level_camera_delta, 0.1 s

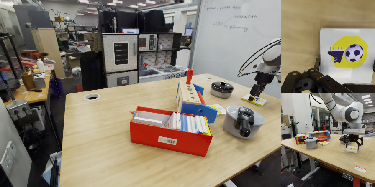R 692 384 719, -7 100 -3, -82 -7 -57, 89. Camera 392, 1 45 89, 100 -2 0

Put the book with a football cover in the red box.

R497507492501500496500
